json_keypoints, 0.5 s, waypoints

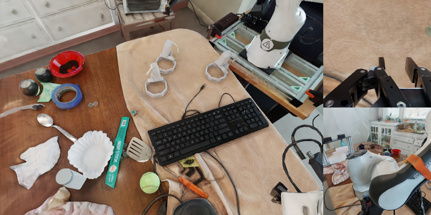R 523 370 74, -12 1 -99, 7 100 0, 36. Camera 772 128 638, -32 -34 -88, -74 67 1
{"arm": {"points": [537.4, 368.9, 192.9, 521.3, 342.5, 73.6, 525.0, 398.3, 73.9]}}

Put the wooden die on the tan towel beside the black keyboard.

{"arm": {"points": [573.2, 160.5, 209.9, 565.8, 132.5, 90.2, 565.4, 188.2, 90.1]}}
